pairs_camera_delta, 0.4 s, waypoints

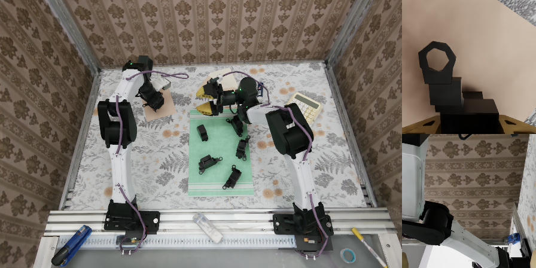R -6 -122 936, -99 13 -8, 0 51 86, 77. L -200 -138 1110, 16 36 92, 75 56 -35, 30. Camera 943, -5 -48 -88

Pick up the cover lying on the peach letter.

R: position x=+0 y=+0 z=+0 rotation rx=+0.3 ry=+0.0 rz=+0.1 grip=+1 | L: position x=-4 y=-4 z=-10 rotation rx=-0.4 ry=+0.1 rz=+0.1 grip=-30
